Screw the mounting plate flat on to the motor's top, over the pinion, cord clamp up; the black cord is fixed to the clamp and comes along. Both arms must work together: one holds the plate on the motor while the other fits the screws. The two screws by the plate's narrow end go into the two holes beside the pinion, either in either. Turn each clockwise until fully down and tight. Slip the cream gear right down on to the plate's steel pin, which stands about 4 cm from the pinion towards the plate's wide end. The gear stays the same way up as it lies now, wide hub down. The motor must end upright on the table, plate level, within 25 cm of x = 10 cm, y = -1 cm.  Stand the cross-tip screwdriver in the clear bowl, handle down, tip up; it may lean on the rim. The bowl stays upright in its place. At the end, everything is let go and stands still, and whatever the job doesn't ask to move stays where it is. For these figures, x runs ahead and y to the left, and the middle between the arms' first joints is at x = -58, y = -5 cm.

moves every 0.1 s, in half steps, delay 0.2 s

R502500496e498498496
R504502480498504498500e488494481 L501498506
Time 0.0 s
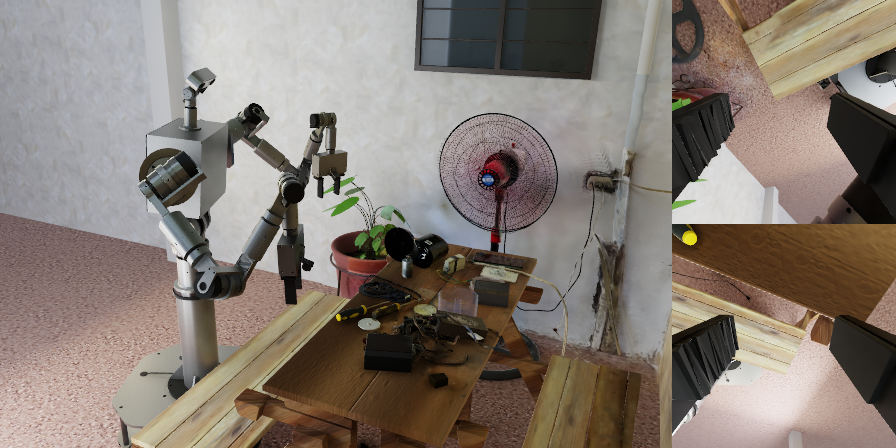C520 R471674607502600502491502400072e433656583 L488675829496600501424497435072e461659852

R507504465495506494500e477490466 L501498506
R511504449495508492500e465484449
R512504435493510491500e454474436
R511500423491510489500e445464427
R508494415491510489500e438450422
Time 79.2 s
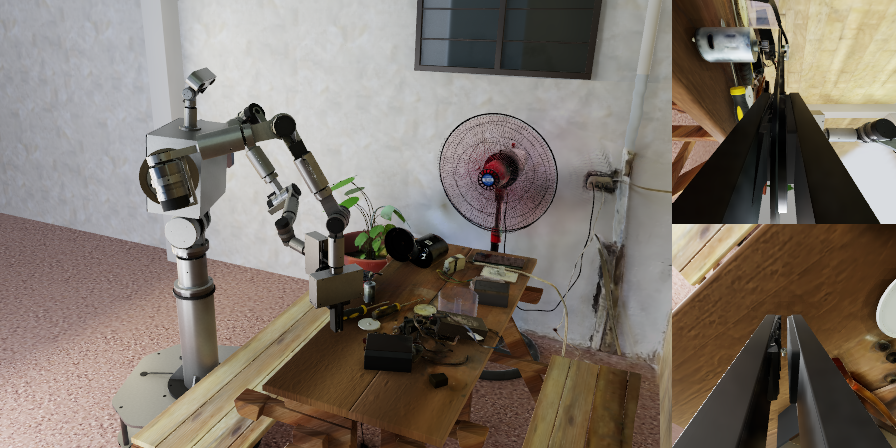C520 R498705619500600500585500553005e464569636 L501690685560499420500400501006e453668812

R505488514512498483500
R506486516512500483500
R505484514512502483500
R506484518514502483500
R508486517514500483500
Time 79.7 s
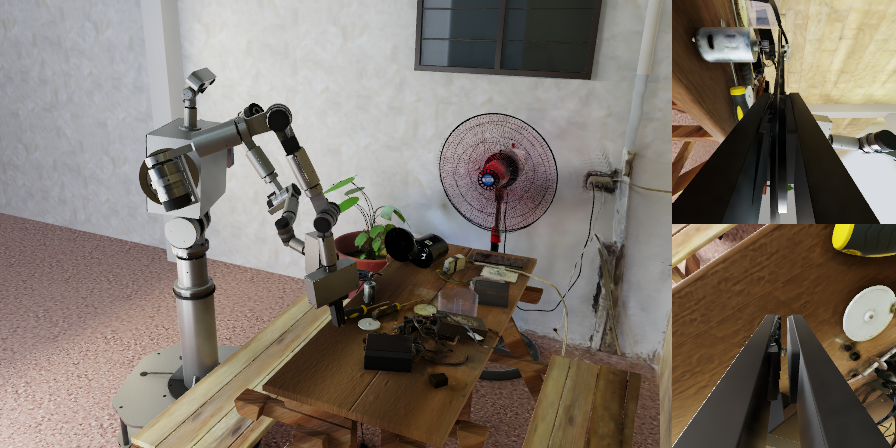C520 R500702622516598511580481557005e462562624 L501690685560499420500400501006e453668812

R506486518514500483500
R506484518514500483500
R506484518514500483500
R506486516512500483500
R506486516512502483500
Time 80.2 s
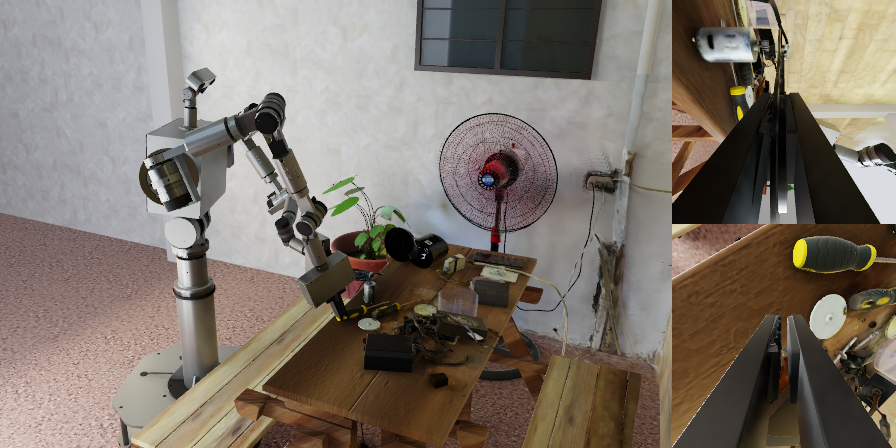C520 R502698626531592522575462554005e457560607 L501690685560499420500400501006e453668812

R506486518514502483500
R504486518514500483500
R506486516514500483500
R506486516514500483500
R503486514514502483500
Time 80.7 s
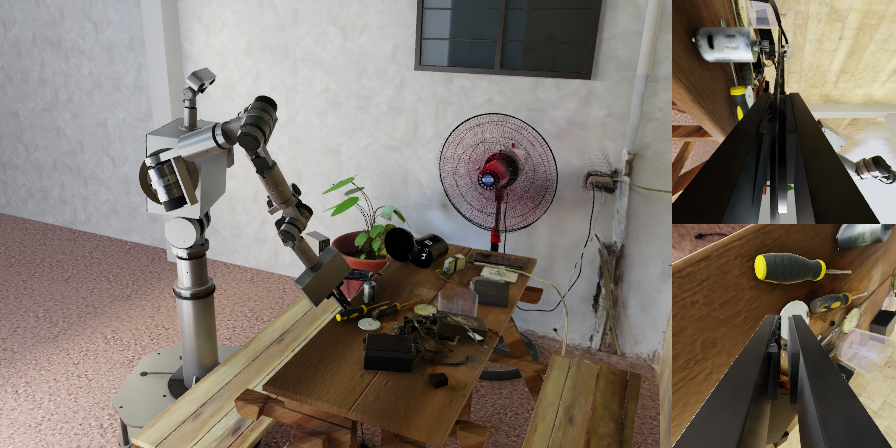C520 R504694631547582533566443548005e451566586 L501690685560499420500400501006e453668812

R503488514515502485500
R501494508507500491500
hold
Re495506492
Re495506492
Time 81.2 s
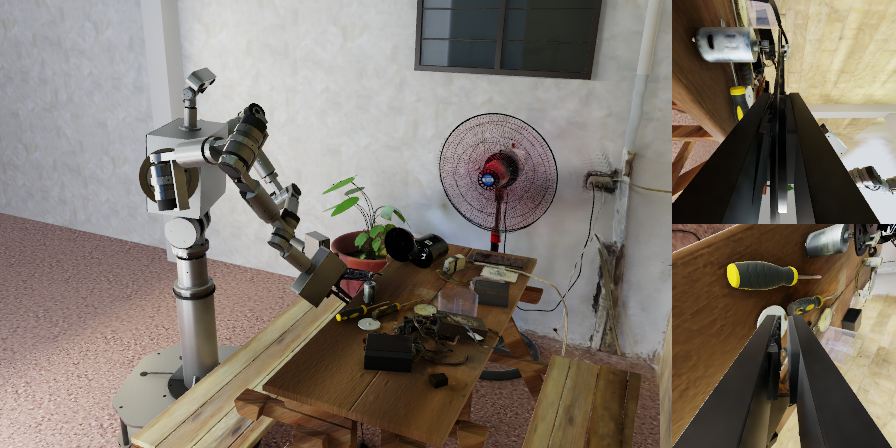C520 R505691634557572541558430541005e443576571 L501690685560499420500400501006e453668812

hold
R503494508505500491500
R505488514513500485500
R503490512513500485500
R503490510510502483500
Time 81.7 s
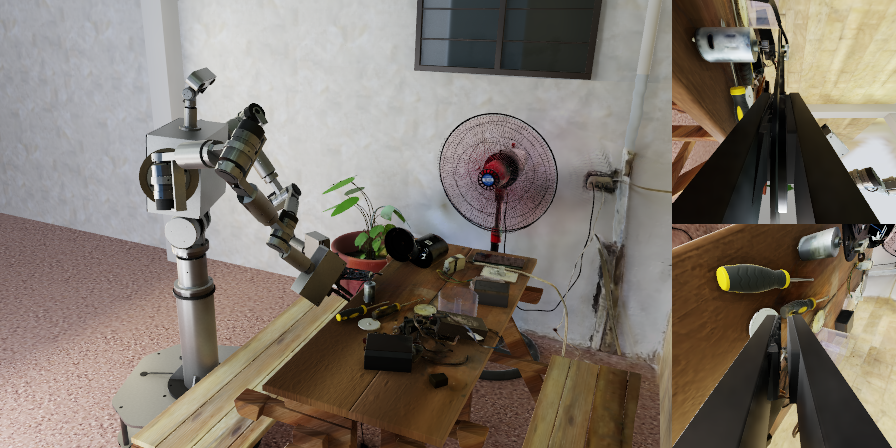C520 R506689637561566545553425539005e441581567 L501690685560499420500400501006e453668812

R503490510512502483500
R503492510512500483500
R503492508510500483500
R503492508510500483500
R505494508510500483500
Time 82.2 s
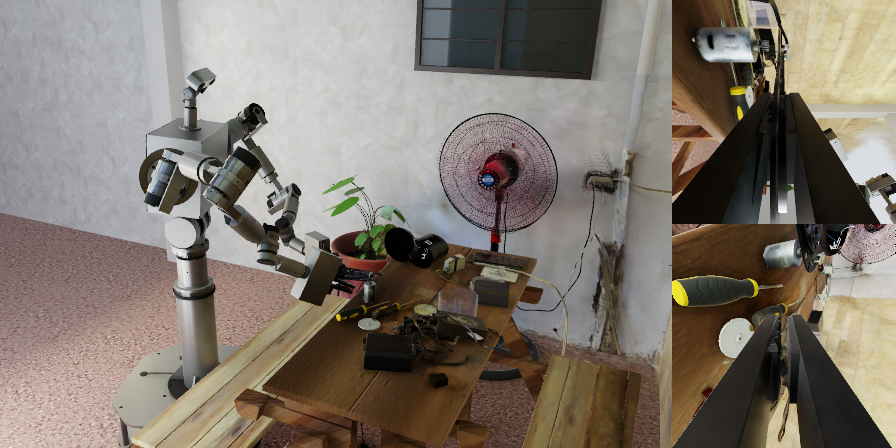C520 R508685641571548552539412528005e437593561 L501690685560499420500400501006e453668812

R505496508508500483500
R505494510508500483500e515532511
R507494507510502483500e517532514
R509494509510502481500
R509498509508502483500
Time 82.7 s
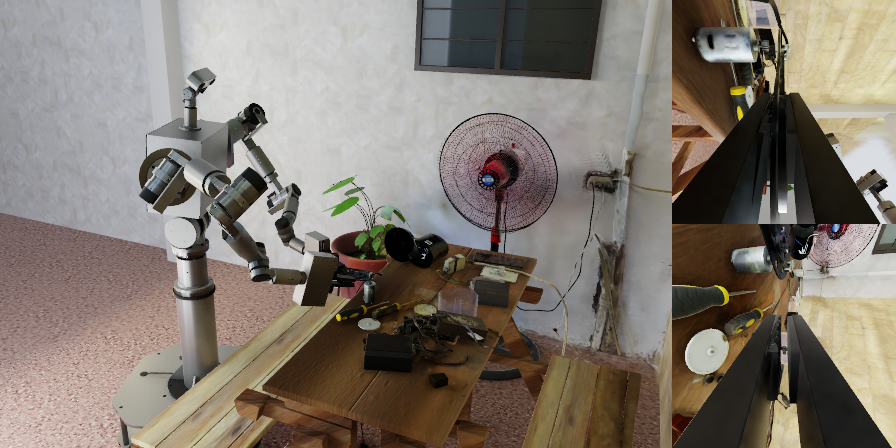C520 R509681645577530556525405517005e438601562 L501690685560499420500400501006e453668812

R509498509514504497500
R511498507521506508500
R513496505523508514500
R513498505526508520500e513496511
R513498507526508520500e515494513
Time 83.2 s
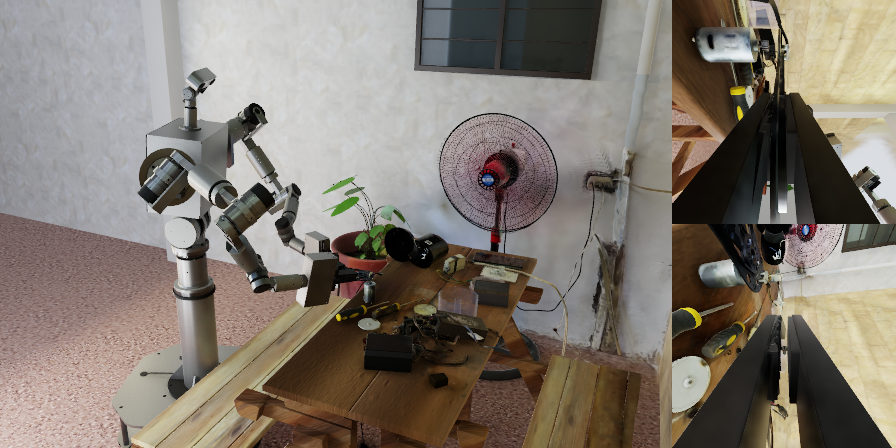C520 R511679649579517559521402499005e441609564 L501690685560499420500400501006e453668812

R513500507524508520500
R515498507526510520500
R515498507526510520500
R515500509524508522500
R515500507526508520500
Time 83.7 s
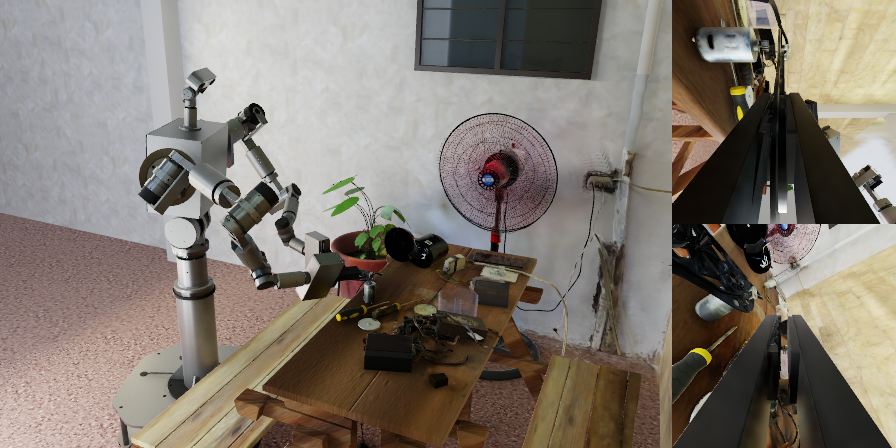C520 R513678654580517558542415467005e444609567 L501690685560499420500400501006e453668812

R515498507526508520500e513498511
R513502507524508522500e515494513
R515500509526508520500
R515500507526510520500
R515502507524510520500
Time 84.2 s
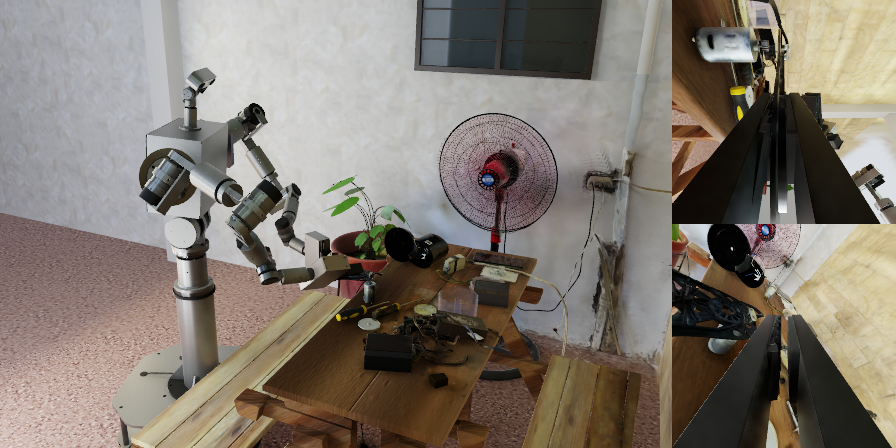C520 R516677658579516559555439443005e446610569 L501690685560499420500400501006e453668812

R515500507526508520500
R515500507526508522500
R515502507526508522500e511498511
R515500509526508520500e513500513
R513500509524508520500
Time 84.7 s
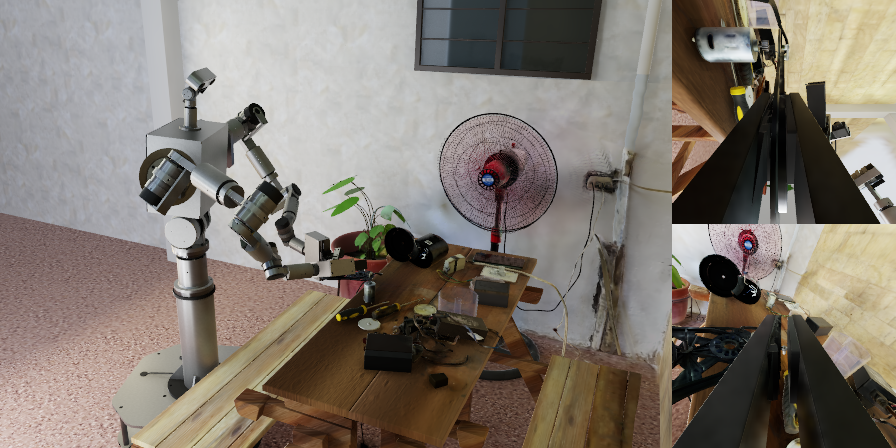C520 R518677662579517559560467428005e447612570 L501690685560499420500400501006e453668812

R513502509526510520500
R511506511526510520500
R508512517515506513500
R504518522
R500520524e519514528
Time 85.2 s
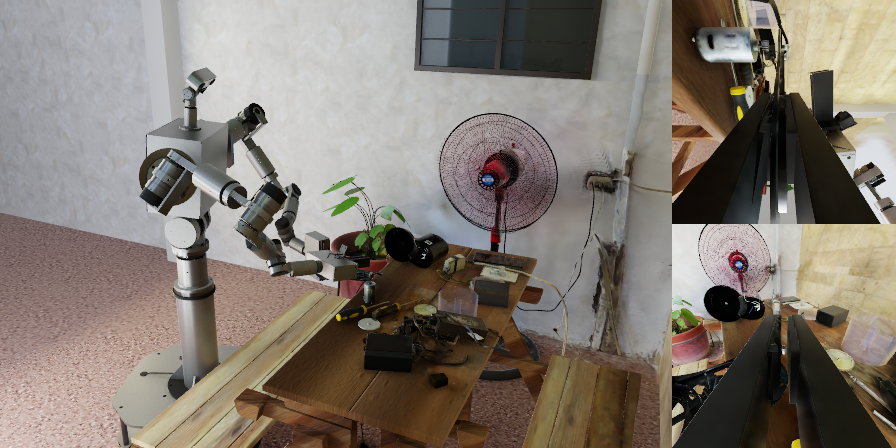C520 R520676667580516558559499419005e450614574 L501690685560499420500400501006e453668812

R500522524e519512528
R500520516
R503510506
R504508498
R503506492
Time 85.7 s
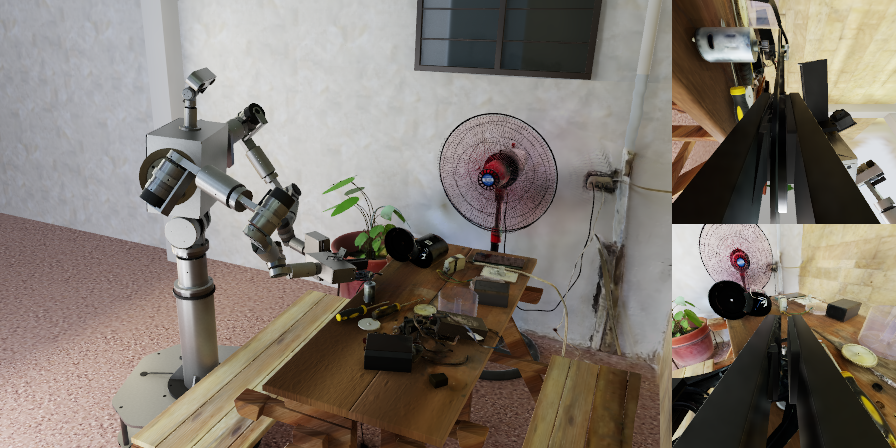C520 R519681674580516558559501419005e453618579 L501690685560499420500400501006e453668812

R505504491
R505504491
R505504491
R505504491
R503502494
R502502496
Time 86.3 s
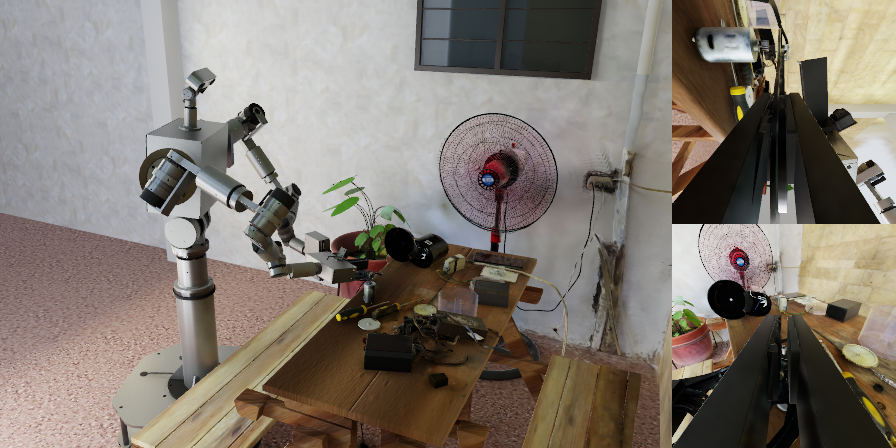C520 R520681674580516558559500419005e454619580 L501690685560499420500400501006e453668812

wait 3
R500502500
R500504500
R500504498
R500506498
R500506498
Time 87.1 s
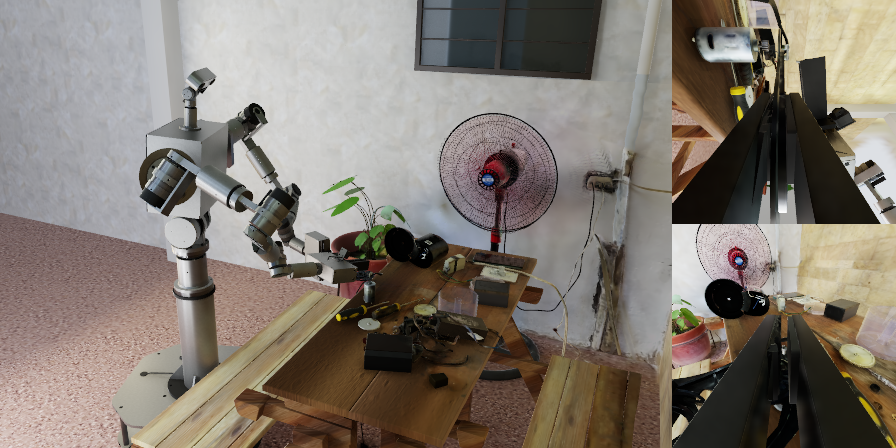C520 R520681674580517557558499419005e454619580 L501690685560499420500400501006e453668812

R500504498
R498506500
R498506500
R500504498e507494507
R500504498e509492507
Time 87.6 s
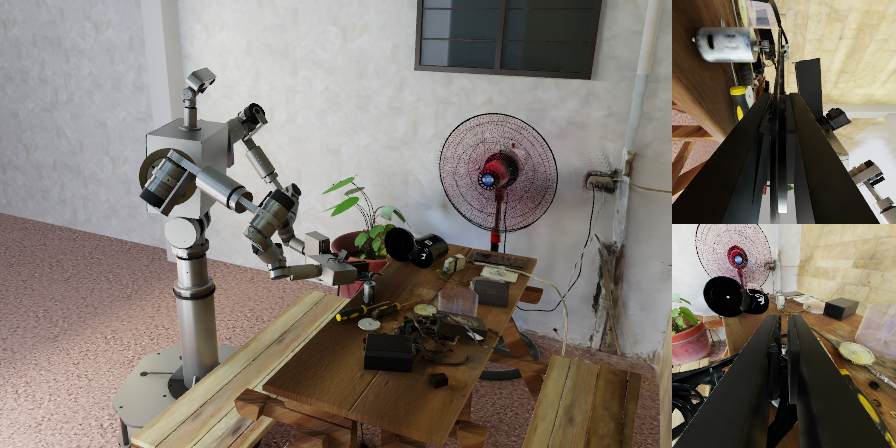C520 R520683673580517557558499419005e454620580 L501690685560499420500400501006e453668812

hold
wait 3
R500500502
R500500504
R500500504
R499500506
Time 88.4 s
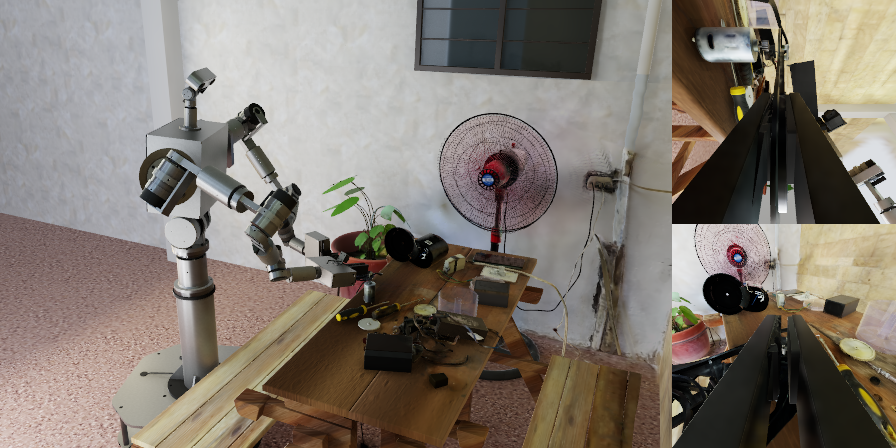C520 R520684673580517557558500419005e454620581 L501690685560499420500400501006e453668812

hold
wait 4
R500502500
R502504500
R502504500
R502504500
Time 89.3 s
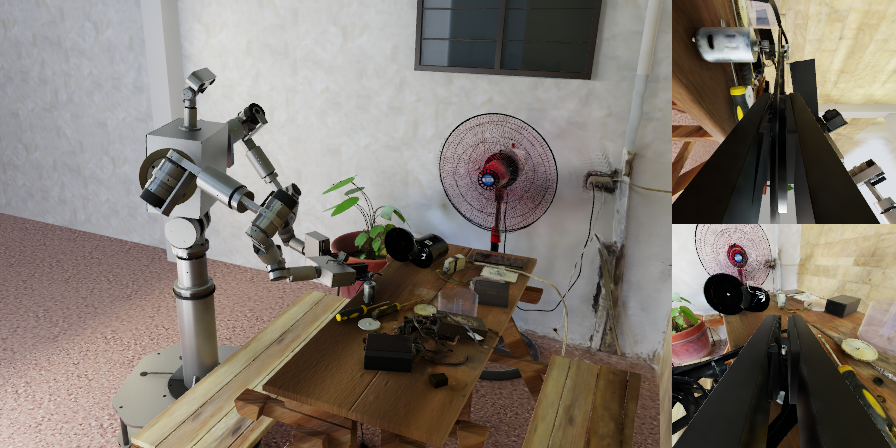C520 R520684673580517557558499419005e455620581 L501690685560499420500400501006e453668812

hold
hold
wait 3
R500504500
R500504502
R498504502
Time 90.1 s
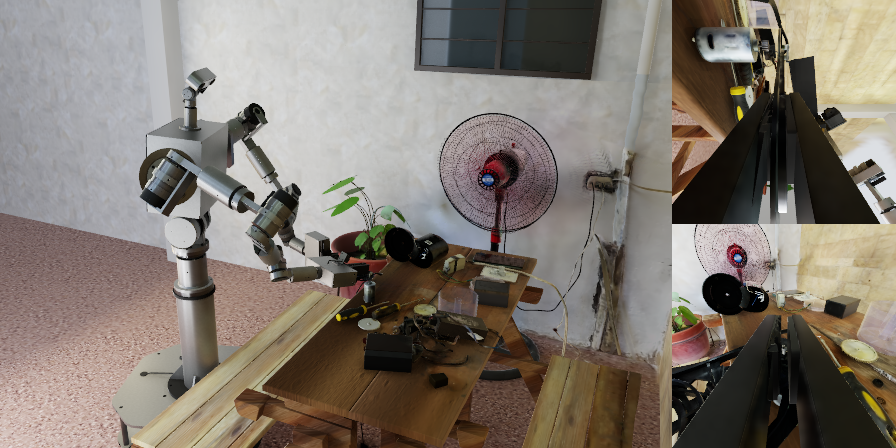C520 R520684674580517557558499419005e455620582 L501690685560499420500400501006e453668812

R498504500
R500504500
hold
hold
hold
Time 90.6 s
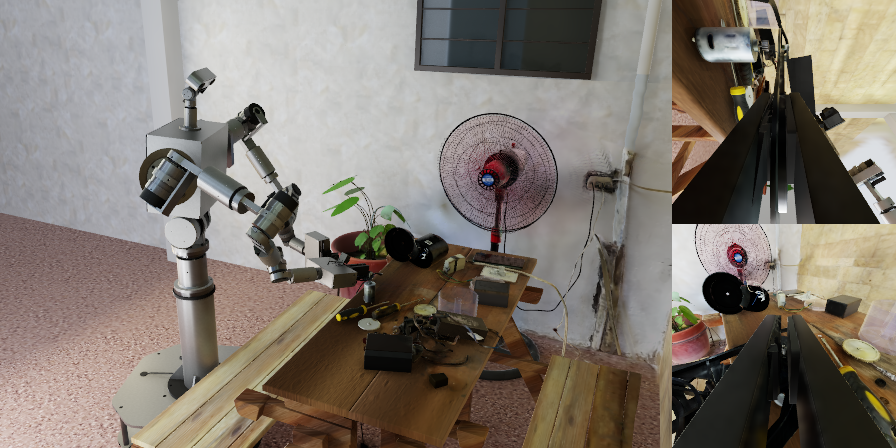C520 R520685674580517557558499419005e455621582 L501690685560499420500400501006e453668812

hold
R498502498
R498506498
R500506500
R500504500
R498504500
R498504500
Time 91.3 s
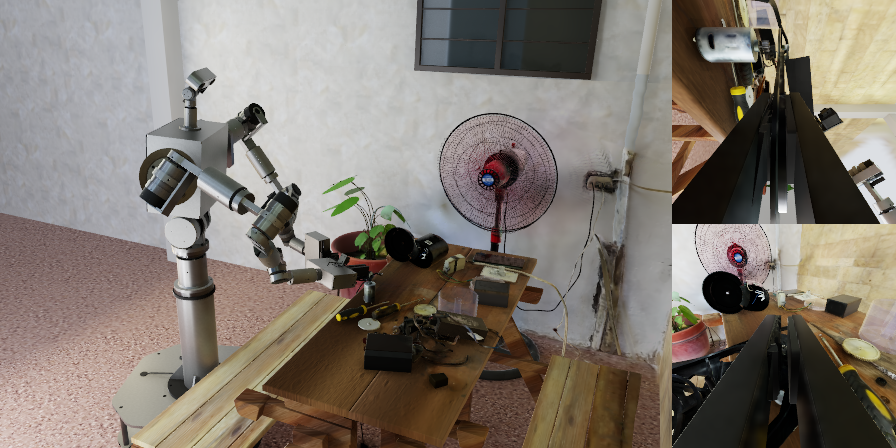C520 R520686674580516557558499419005e455622582 L501690685560499420500400501006e453668812

hold
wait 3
R500500498
R500500496
hold
hold
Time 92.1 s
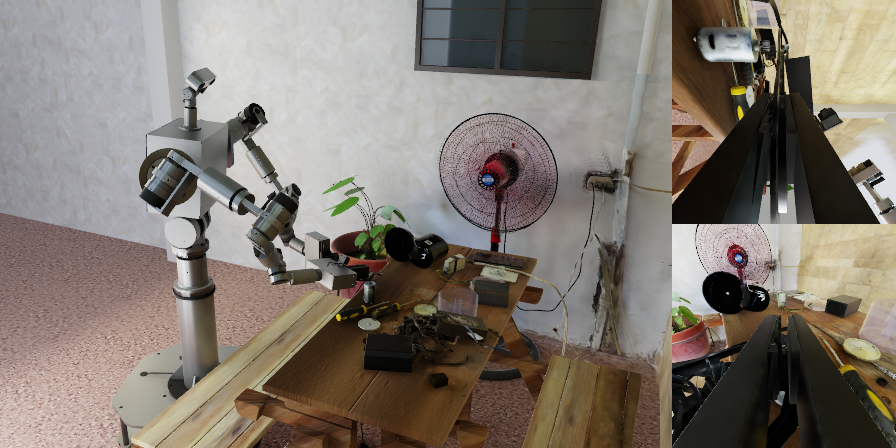C520 R520686674580516557558499419005e454622582 L501690685560499420500400501006e453668812

hold
hold
R498500500
R498500498
hold
hold
hold
hold
R500500498
R500500496
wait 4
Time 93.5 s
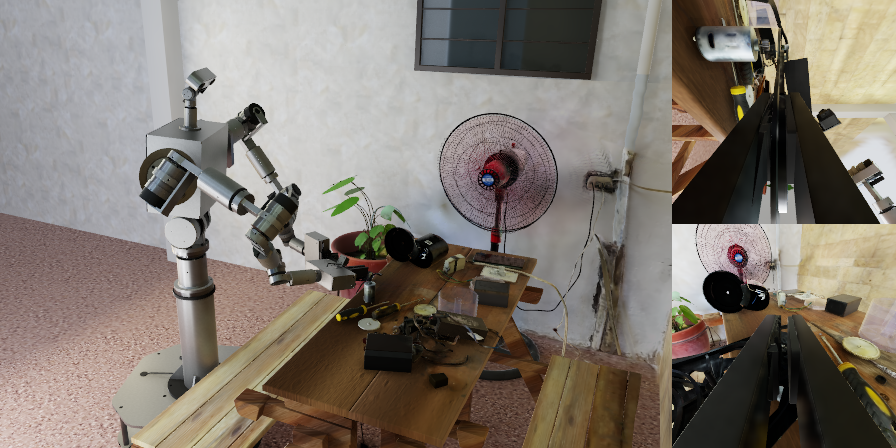C520 R520686673580516557558499419005e454622582 L501690684560499420500400501006e453668812

hold
R500500498
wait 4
R500500498500500500514
R500500498500500500507
hold
hold
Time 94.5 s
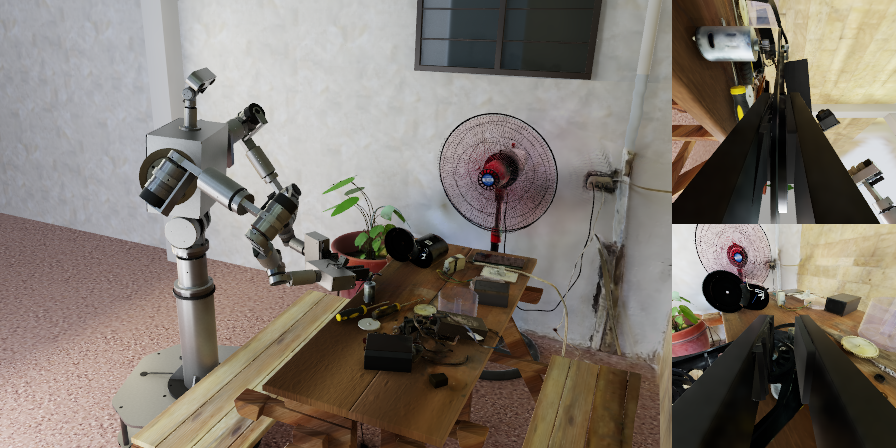C520 R520687673580516557558499419014e454622582 L501690684560499420500400501006e453668812

hold
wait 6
R500488502
R500476500
R498464498
R500452500
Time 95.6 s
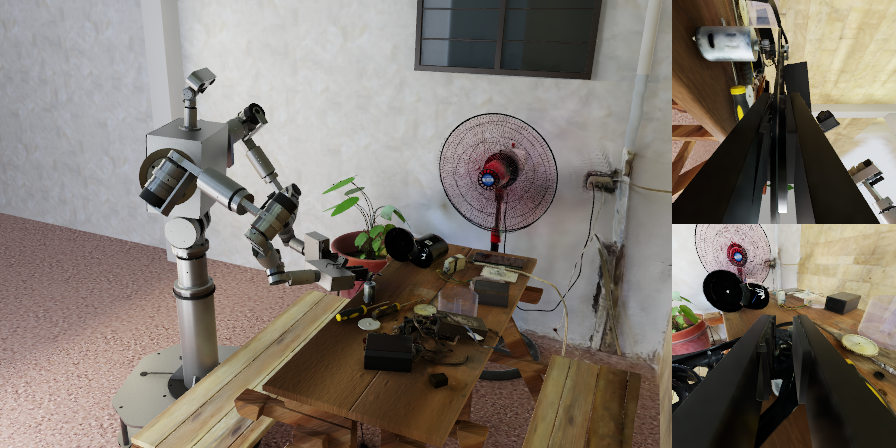C520 R519685673580517557558500419013e454620581 L501690684560499420500400501006e453668812

R502458502
R506466501
R518482502496498504513e513462507
R532492503493498509513e517454514
R557498506487498515500
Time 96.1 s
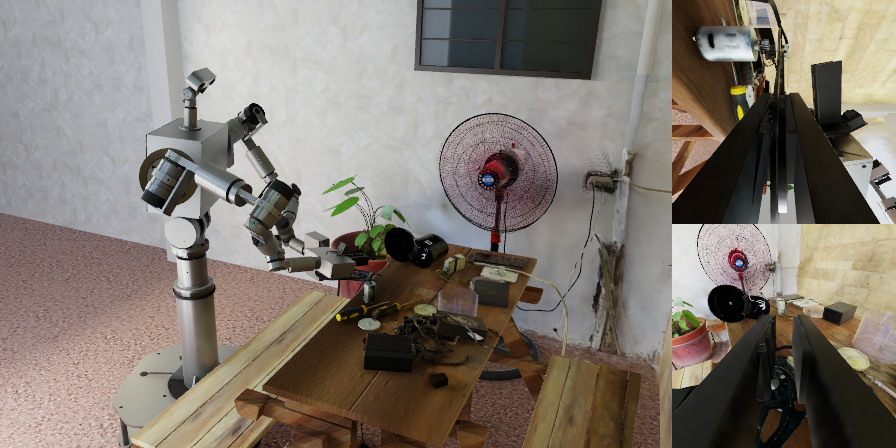C520 R520677673579520558559500419023e455611580 L501690684560499420500400501006e453668812

R579506508484498520500
R597504511480496522500
R606506512478496526500
R604500514480496524500
R596500513480496522500
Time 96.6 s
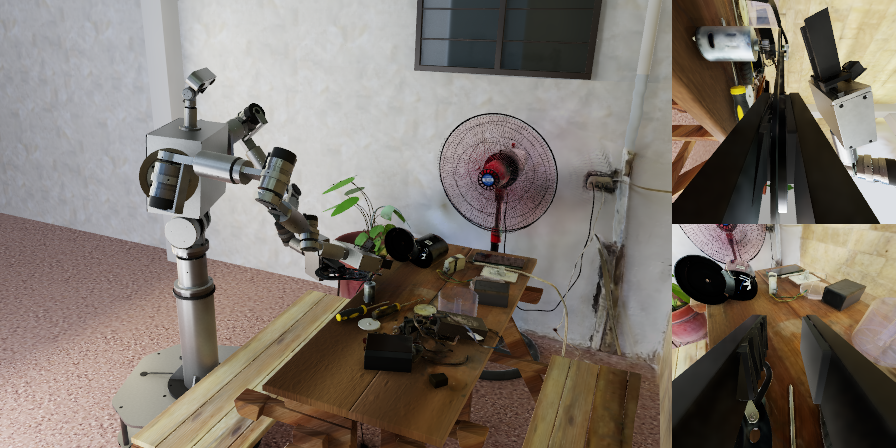C520 R542681674570546554561500420026e462595593 L501690684560499420500400501006e453668812

R584508512482496522500
R572510515482496518500
R551524511489498509500
R539532510496498502500
R523556508
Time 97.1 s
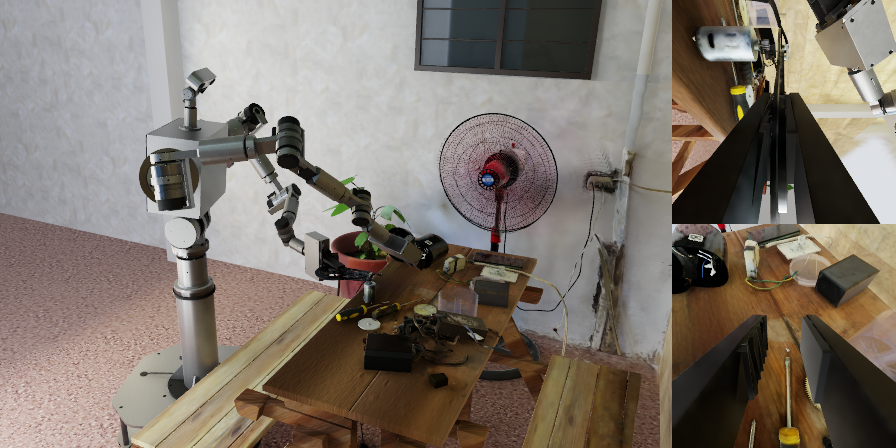C520 R563683678559565548563500423026e469586620 L501690684560499420500400501006e453668812

R517566508
R509568509
R507564507
R505554508
R505542506
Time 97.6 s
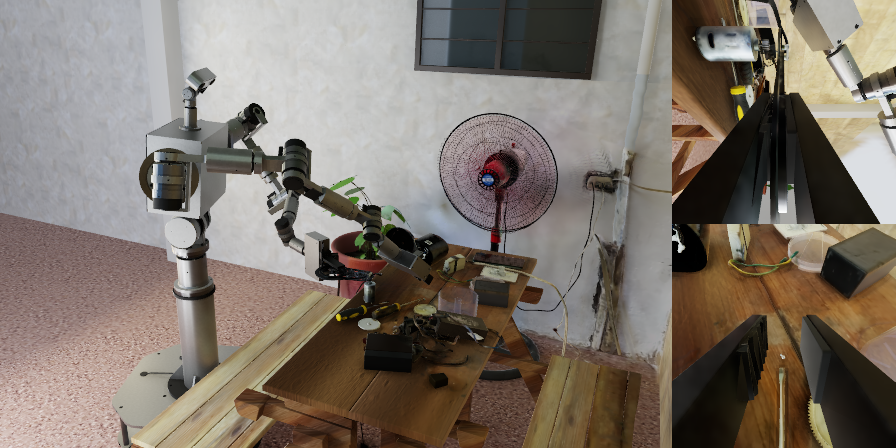C520 R568699679558566548563500423026e471602627 L501690684560499420500400501006e453668812

R502528504
R500518502
R500508500
hold
hold
